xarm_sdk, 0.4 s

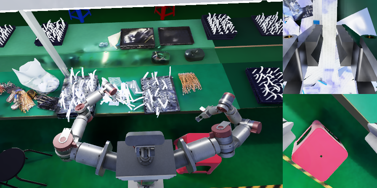R 317 -460 167, 31 3 -95, 63 -76 18, 82. L 571 235 30, 18 -12 -98, -83 52 -21, 16. Camera -189 8 1344, 52 0 -85, -4 -100 -2
right.set_servo_cartesian([316.5, -460.0, 166.6, 169.3, -14.7, 42.3])
right.set_gripper_position(842)
left.set_servo_cartesian([570.6, 234.8, 30.1, -167.6, -0.5, -122.0])
left.set_gripper_position(169)

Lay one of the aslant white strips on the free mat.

right.set_servo_cartesian([316.5, -459.8, 166.6, 169.3, -14.7, 42.3])
left.set_servo_cartesian([563.4, 224.2, 39.4, -167.6, -0.5, -122.4])
left.set_gripper_position(103)
